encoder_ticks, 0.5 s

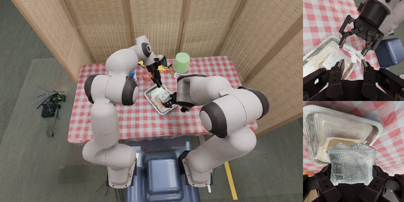R joints 31 -1 -12 -155 111 151 -3, 410 -68 108, 36 59 -72, -80 59 8, 76. L joints -10 26 -6 -98 -29 92 49, 484 -15 205, -58 -38 -73, -82 28 50, 35. Camera -134 43 1132, 46 0 -89, -2 -100 -1
2396,2041,1910,282,3316,3770,2009,76,1930,2348,1985,935,1717,3099,2601,35

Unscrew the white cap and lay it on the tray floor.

2391,2042,1901,281,3339,3770,1986,37,1928,2346,1983,919,1705,3120,2608,35
